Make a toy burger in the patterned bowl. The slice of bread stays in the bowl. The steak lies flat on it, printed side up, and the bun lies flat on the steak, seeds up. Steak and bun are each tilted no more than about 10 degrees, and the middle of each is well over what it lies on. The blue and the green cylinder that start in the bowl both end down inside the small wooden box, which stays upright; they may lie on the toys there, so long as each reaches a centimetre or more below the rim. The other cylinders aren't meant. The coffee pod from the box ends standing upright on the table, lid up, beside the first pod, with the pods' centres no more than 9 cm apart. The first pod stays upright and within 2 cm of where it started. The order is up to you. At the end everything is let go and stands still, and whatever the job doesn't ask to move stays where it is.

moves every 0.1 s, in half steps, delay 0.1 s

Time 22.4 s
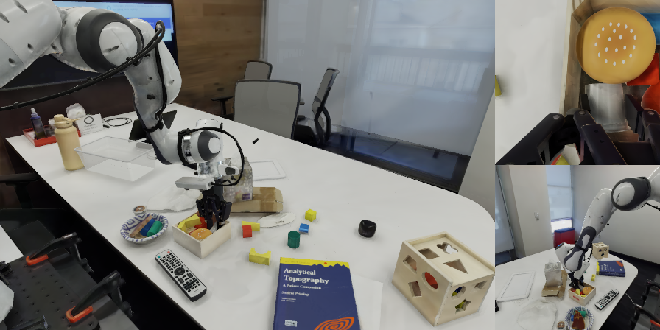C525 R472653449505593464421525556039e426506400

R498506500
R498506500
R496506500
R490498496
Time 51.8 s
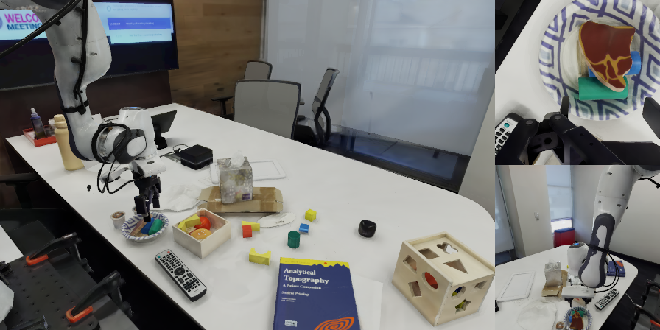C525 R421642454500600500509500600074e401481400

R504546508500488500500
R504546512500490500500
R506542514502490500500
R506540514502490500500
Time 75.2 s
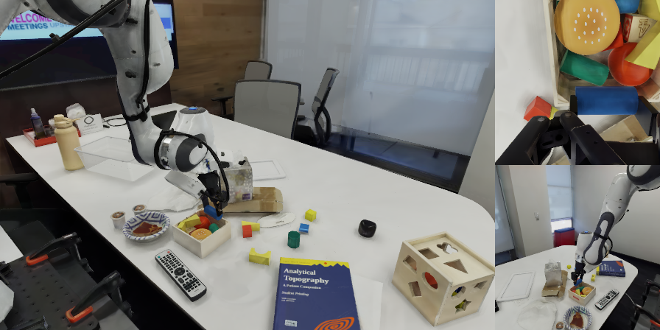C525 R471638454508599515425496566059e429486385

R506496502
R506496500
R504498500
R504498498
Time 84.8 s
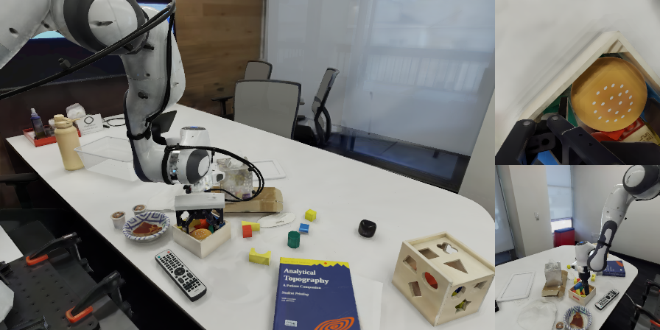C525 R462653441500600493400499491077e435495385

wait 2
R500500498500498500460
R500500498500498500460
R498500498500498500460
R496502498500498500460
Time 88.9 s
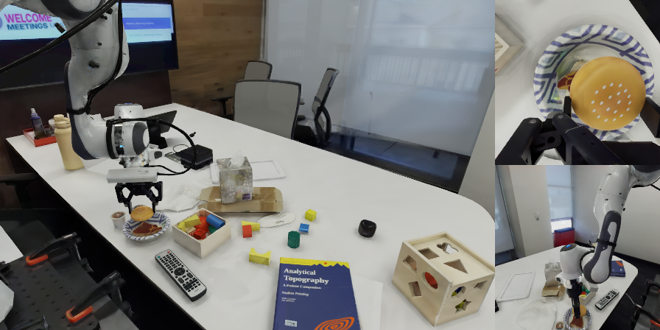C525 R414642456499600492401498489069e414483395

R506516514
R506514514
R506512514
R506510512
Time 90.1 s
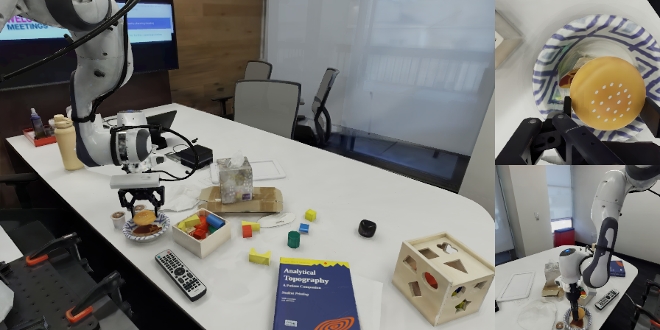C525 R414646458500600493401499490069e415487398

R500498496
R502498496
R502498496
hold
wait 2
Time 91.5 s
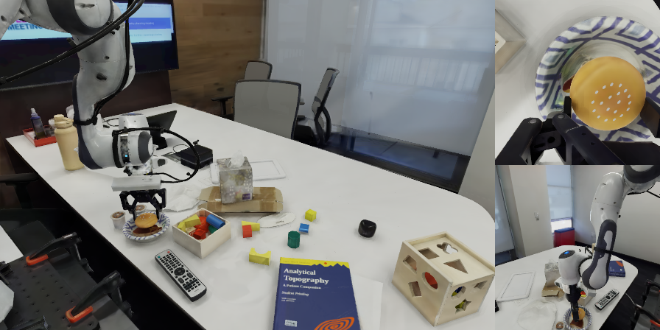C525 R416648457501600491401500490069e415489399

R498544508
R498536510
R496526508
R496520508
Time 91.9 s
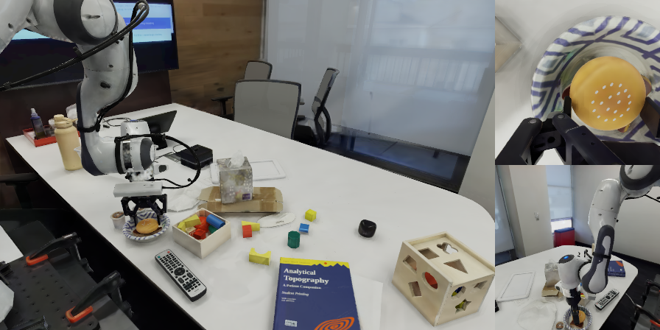C525 R416654457501599490401500490069e415493401

R496516508
R498514508
R498512508506502502514
R498512508506502502508
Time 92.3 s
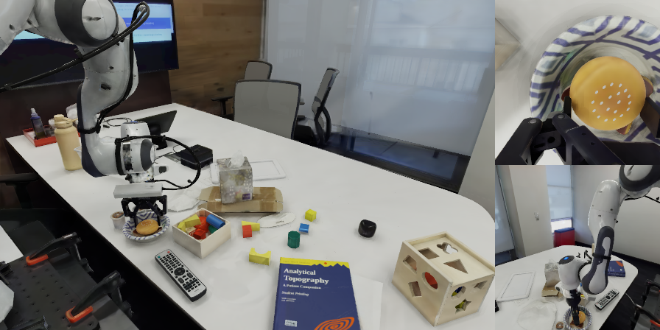C525 R416655457501600490401500490069e415494402

R496512506504500502508
R498508504
R498506504
hold
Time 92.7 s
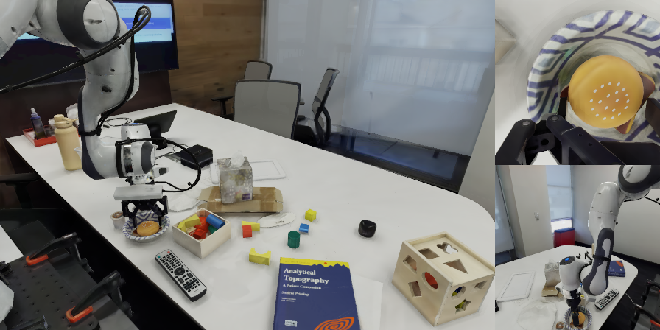C525 R415656458500600492401499490077e415495402

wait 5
R498490492
R496482486
R496466482
R494450476
R494426474
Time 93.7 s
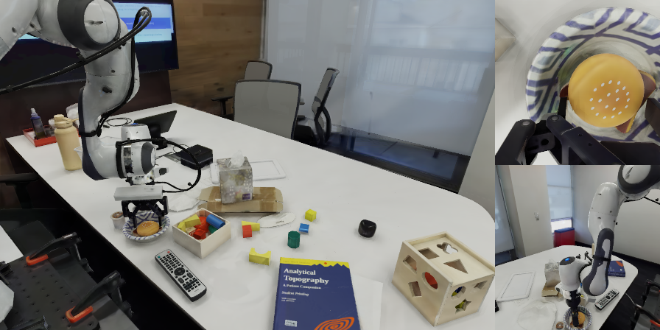C525 R415656458500600492401499490077e415494402

R492408474
R492392476
R492384474
R494374470
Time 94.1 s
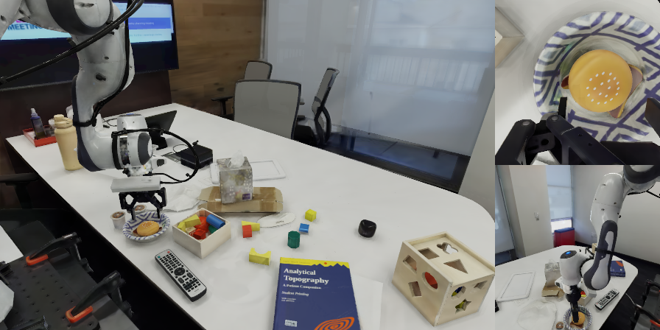C525 R415647458501600494401500489077e414487398

R494368468494502502500
R494376466494500502500
R494386464494500502500
R494418464494498502500
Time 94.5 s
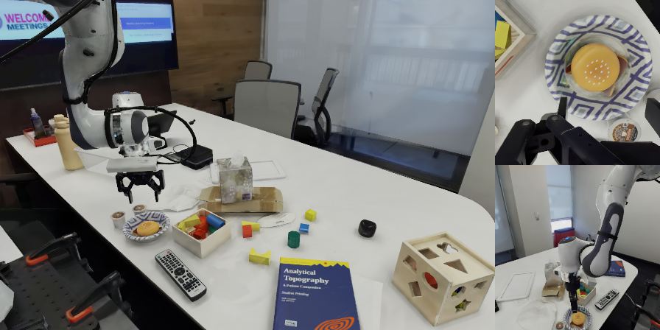C525 R415631459501600495400501491077e412477390

R492448464494498502500
R492472466494498504500
R490484470494500504500
R492486474494500504500
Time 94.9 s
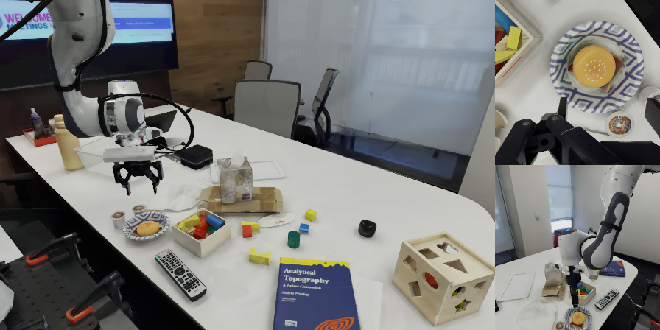C525 R415625458502600495400502490077e410471386

R494486476494500504500
R496484480496498504500
R498486488
R500490492
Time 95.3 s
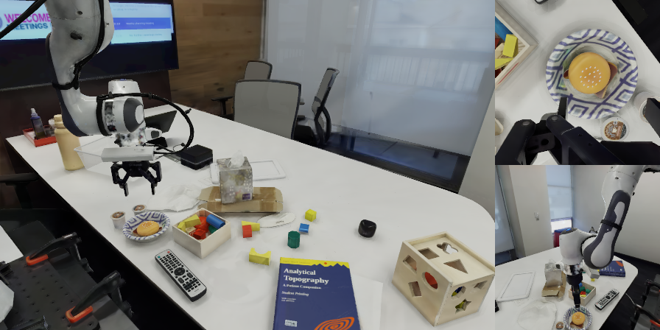C525 R414624455500600493400500490077e410471385

R500496496
hold
hold
R500502504
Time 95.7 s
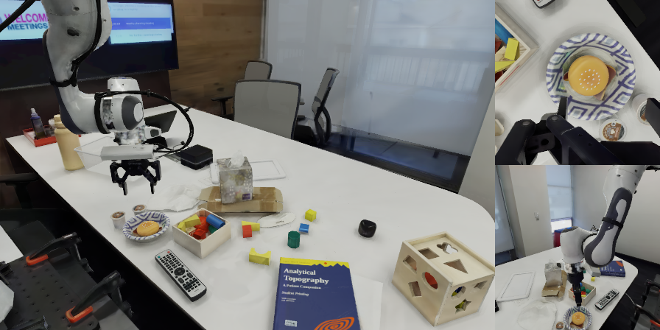C525 R414623454500600492401499490077e410469383

R500502504
R500502504
R500502504
R500502504
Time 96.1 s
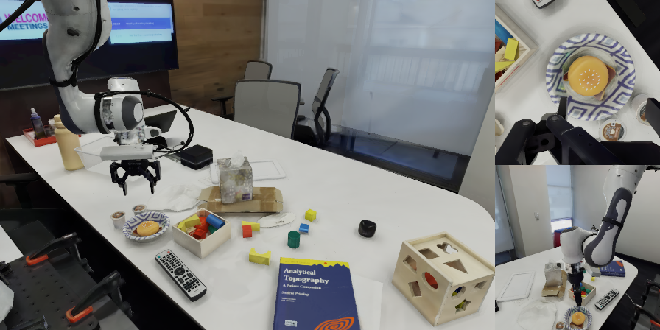C525 R414623454500600492401499490077e410469383

R500502504
R500502504
R500502504
R500502504
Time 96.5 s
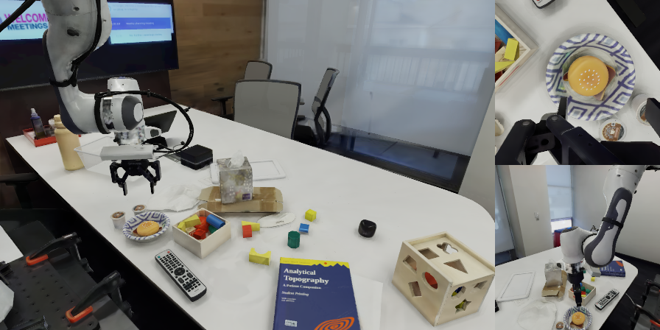C525 R414623454500600492401499490077e410469383

R500502504
R500502504
R500502504
R500504502
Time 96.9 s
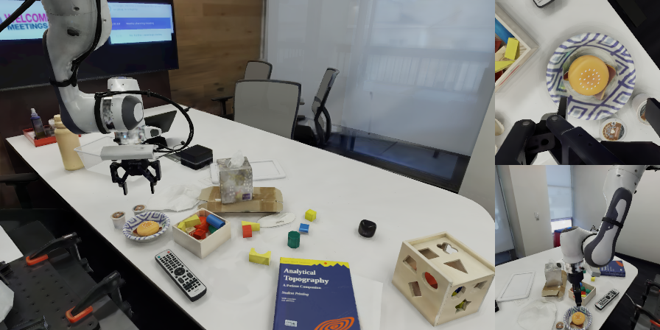C525 R414622454500600493401499490077e410469383

R500504502
R498504502
R498504502
done
